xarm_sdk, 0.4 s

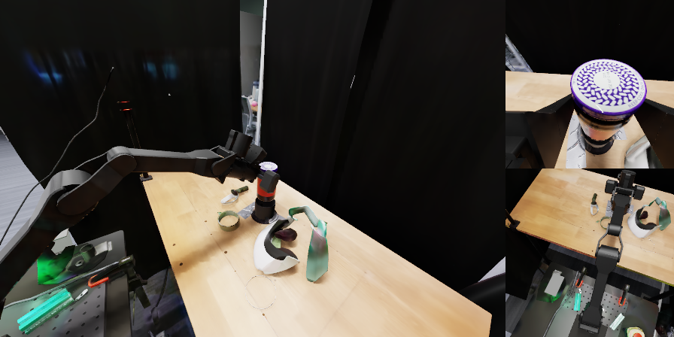R 673 111 180, 87 14 -47, 16 -99 0, 66. Camera 332 -320 501, 48 74 -47, 85 -53 3
arm.set_servo_cartesian([672.6, 111.3, 180.0, 179.8, -62.0, 9.3])
arm.set_gripper_position(652)

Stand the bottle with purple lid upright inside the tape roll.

arm.set_servo_cartesian([646.6, 121.0, 178.2, 179.8, -61.9, 10.4])
arm.set_gripper_position(247)
